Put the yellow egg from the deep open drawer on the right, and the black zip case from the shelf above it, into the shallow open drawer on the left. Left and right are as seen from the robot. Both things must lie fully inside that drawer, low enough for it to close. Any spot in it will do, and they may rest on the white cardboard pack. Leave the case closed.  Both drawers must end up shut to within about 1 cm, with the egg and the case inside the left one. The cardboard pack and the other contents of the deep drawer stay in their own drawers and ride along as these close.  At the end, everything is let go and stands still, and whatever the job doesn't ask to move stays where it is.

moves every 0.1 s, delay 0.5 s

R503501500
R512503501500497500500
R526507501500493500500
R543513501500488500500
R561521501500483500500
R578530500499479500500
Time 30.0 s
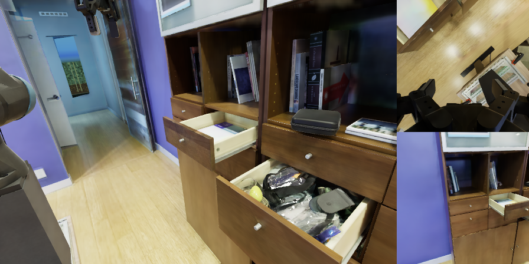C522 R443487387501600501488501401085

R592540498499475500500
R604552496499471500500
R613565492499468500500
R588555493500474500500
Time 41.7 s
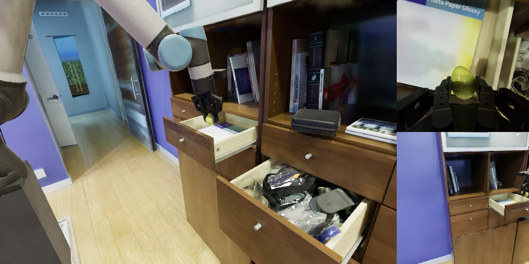C522 R507560420514598510570497429035

R500512501
R500518501
R499522502
R499525502
R499526503
R499527503
R499522502
R498522502
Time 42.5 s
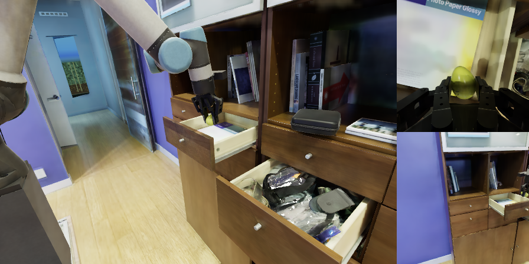C522 R507562421514598510570497429035

R498522502
R498524502
R498525502
R498526502
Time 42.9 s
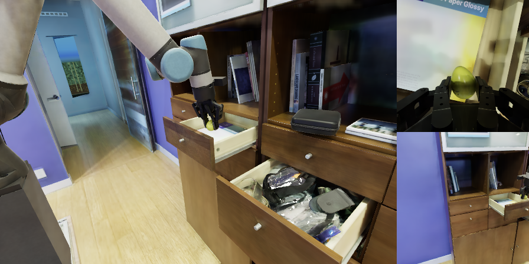C522 R507568422514598510570497429035

R499527502
R499527502
R499522502
R499519501
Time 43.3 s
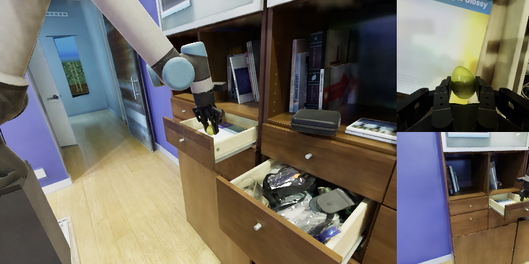C522 R507572422514598510570497429035

R500517501
R501514500
R501512500
R501509500500500500520
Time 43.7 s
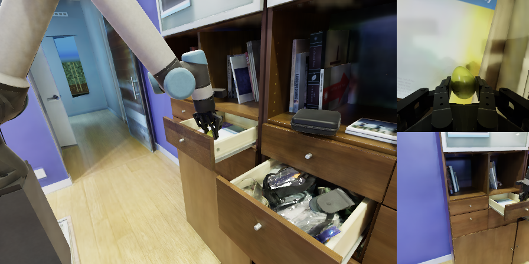C522 R506578423514598510570497429035

R501506500500501500520
R501504500500500500520
R501502500500500500520
R501502500499500500519
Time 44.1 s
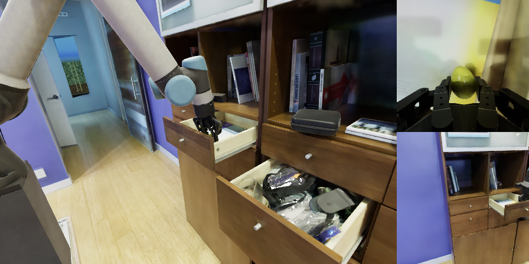C522 R506582423514598510570498429035

hold
hold
hold
hold
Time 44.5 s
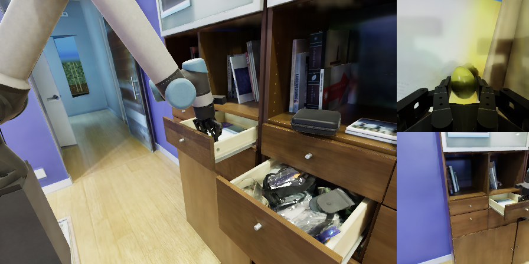C522 R506583423514598510570498429051

hold
hold
hold
hold
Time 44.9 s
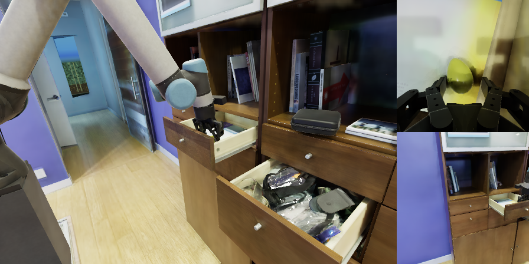C522 R506584423514599510570497429055

R500493499501499499500
R499487499501499498500
R498481498501498497500
R498477498501497496500
R498475497501497496500
R498474497501497496500
R498476497501497496500
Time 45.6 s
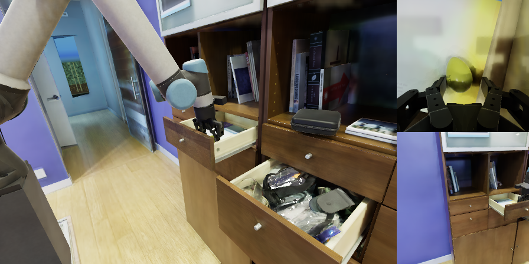C522 R506583423514599510571497429055

R499475497502494493507
R499475498503491490507
R500475498503489488507
R500474498504487485511
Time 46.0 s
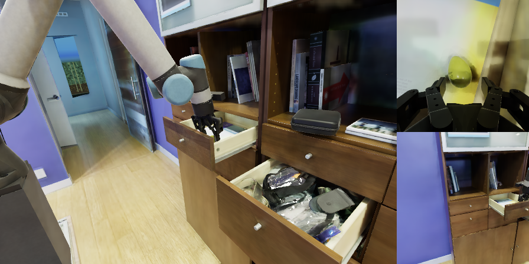C522 R506579423516598510572495431055

R501473498504485482506
R501477498503487484500
R501476498504486483508
R501475498504485482505
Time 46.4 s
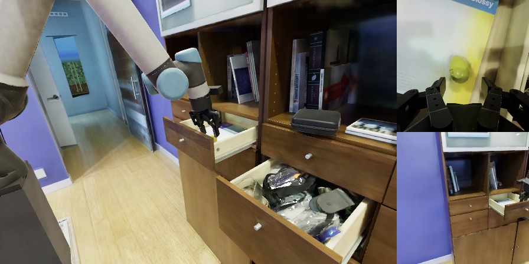C522 R505573422521597513575492434060

R500478498503487485500
R500477498503486484508
R500476498504485483506
R500479499503487485505
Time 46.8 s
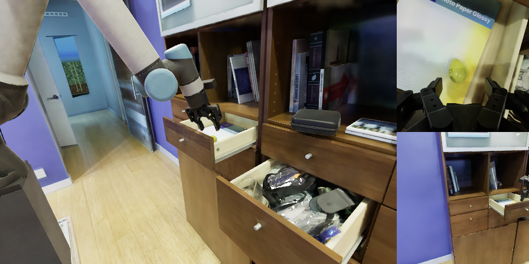C522 R506568422532593518580483443066

R501477499504486483509
R501476499504485482506
R500478498503487485500
R500484498502490489500
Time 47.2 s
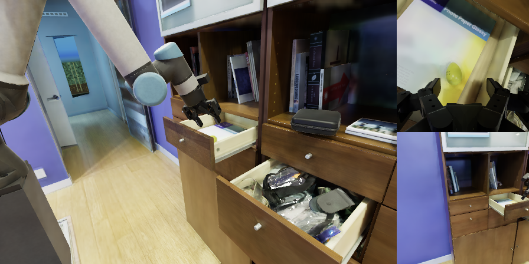C522 R506563422541588525584474452069

R499490498501494493500
R499494499501497496500
R499496499
R499497499
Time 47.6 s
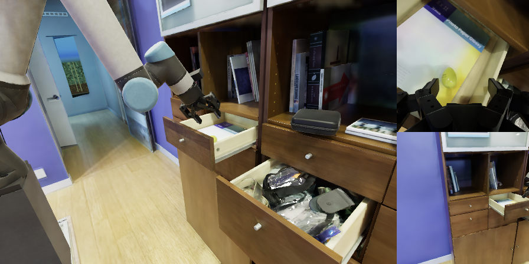C522 R506558422550580533585464461077

hold
hold
hold
R507498499501499498500
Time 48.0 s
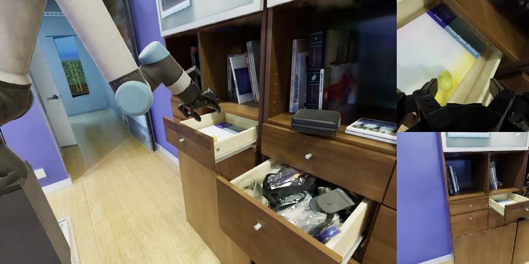C522 R506556422552577536584459465078

R528495494502496493500
R557491486503492484500
R588487471504487474500
R612483452503483463500
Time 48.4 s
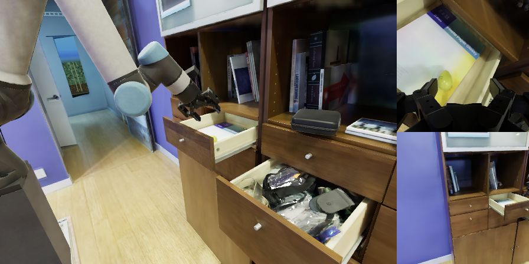C522 R506556421553577537584459465078

R593487457502486468500
R597487439498484461500
R593489421493484455500
R589493402488483448500
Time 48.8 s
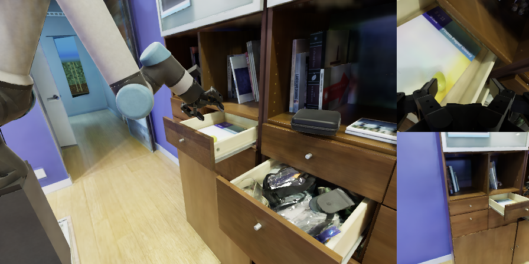C522 R514554419557572540582453467078

R567496418489487458500
R553502411485487457500
R537508413482489459500
R526512418481490461500
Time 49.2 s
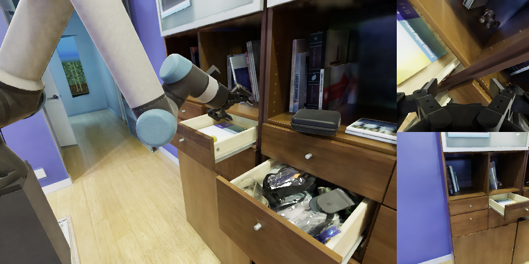C522 R538550407570552550568430477078

R516513432484493468500
R509511453488495478500
R504508472493497487500
R502506486496499493500
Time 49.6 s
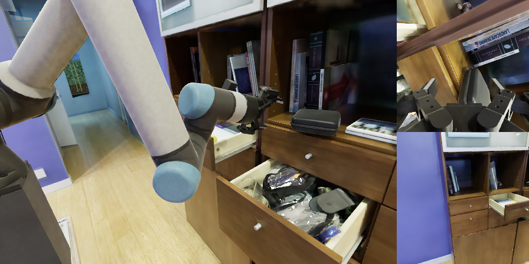C522 R555548385579528554538408492078

R502504494498500497500
R501503497
R501503499
R501503499
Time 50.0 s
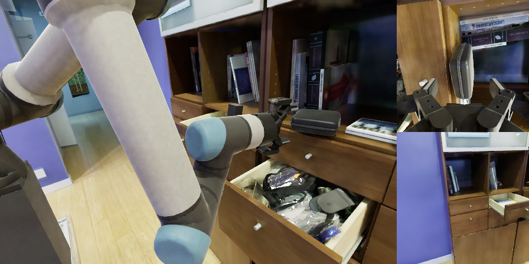C522 R558551370581515556514401507078

R501502500
hold
hold
hold
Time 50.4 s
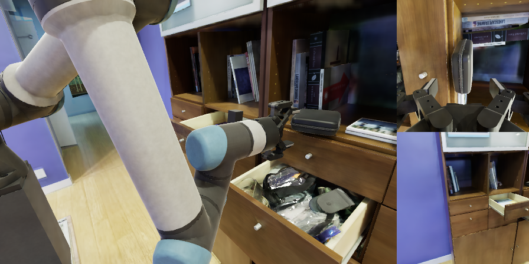C522 R558551368581514556511401508078

hold
hold
R505501504
R509501508
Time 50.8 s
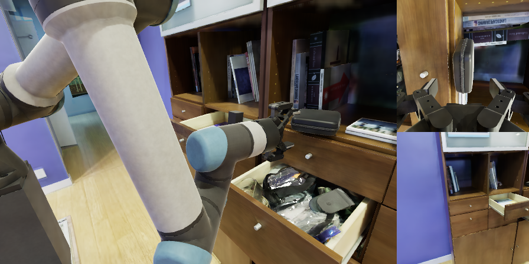C522 R559552368582514556512401508078

R514502511
R517503513
R519503514
R518503514
R518503514
R519503514
R519504514
R520504514
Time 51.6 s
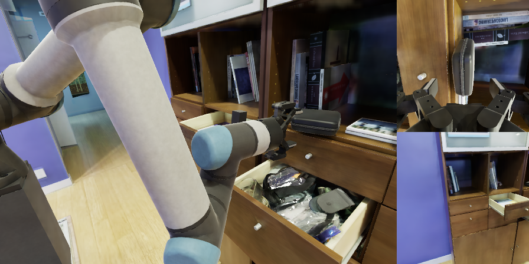C522 R562552371582514556512401508078

R520504514
R519504514
R517503513
R516503512
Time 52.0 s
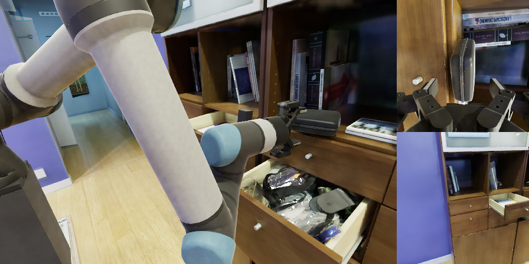C522 R567553374582514556512401508078

R513503509
R510502507
R507502504500499500460
R504501503500499500460
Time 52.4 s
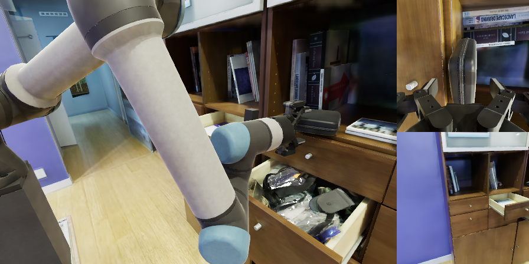C522 R571554377582514556512401508078

R502501502500500500460
hold
R500500501500500500460
R500500500500500500460
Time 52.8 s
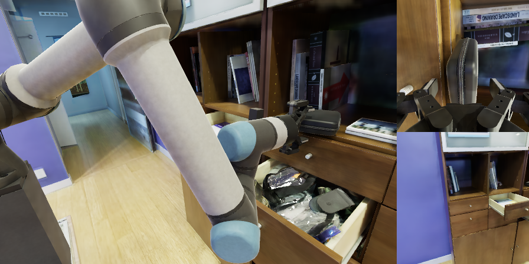C522 R574554379582514556512401508078

R500501500500500500460
R500501500501500500460
R499501500501500501460
hold
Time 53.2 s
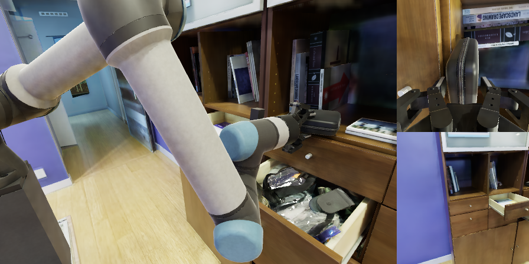C522 R575554380582514556511401508041

R499502499
R499502499
R499502500
R497496498
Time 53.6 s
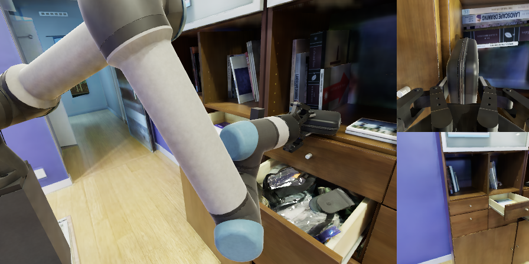C522 R575554380582514556511401508042

R496491497
R495490497
R494489495
R492487494499500500490
R489488491498500501490
R485488489497500502490
